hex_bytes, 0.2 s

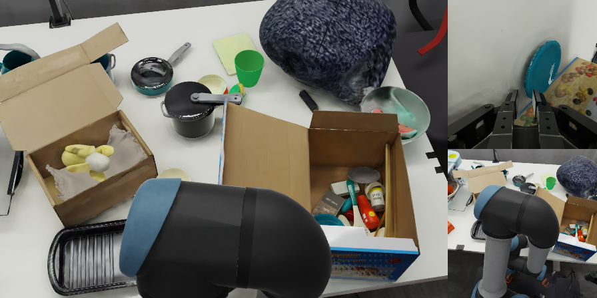R 96 1023 417, 54 63 56, 14 -72 68, 20. Camera 1052, 0 84 54, 100 0 0

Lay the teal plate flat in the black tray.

80A81080A800800800C4A
